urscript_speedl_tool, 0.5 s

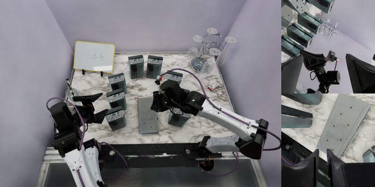R 73 726 341, -55 72 42, 81 35 47, 18. L -173 636 315, 36 42 83, -21 -83 51, 85. Camera 940, 1 87 50, 100 -1 0

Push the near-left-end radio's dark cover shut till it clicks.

speedl(in_tool([-0.083, -0.004, 0.085, -0.32, -0.52, 0.03]), a=5) # right
rq_move(207) # right
speedl(in_tool([0.006, -0.068, 0.027, 0.49, -0.15, -0.53]), a=5) # left
rq_move(20) # left
